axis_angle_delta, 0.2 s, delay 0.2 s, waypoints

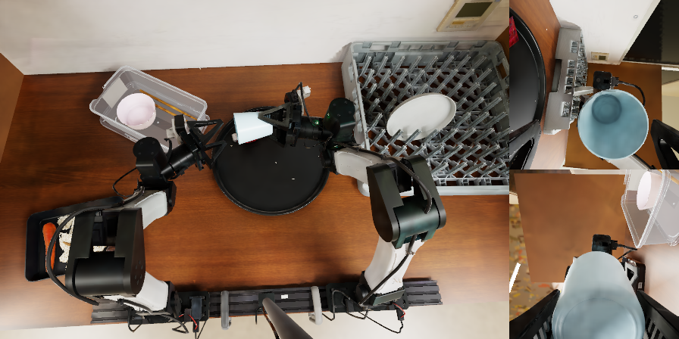R 411 -7 219, 17 99 0, 0 0 -100, 63. L 394 101 201, 55 -83 -6, 10 -1 100, 92. Camera 26 34 897, 36 -2 -93, -5 -100 0

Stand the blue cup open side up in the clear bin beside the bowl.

right position: 0.1 -0.2 -1.0; rotation: -0.37 0.87 -0.31 1.5; gripper: 2.2
left position: 2.2 0.2 -1.5; rotation: 0.17 -0.98 0.10 1.3; gripper: 9.3
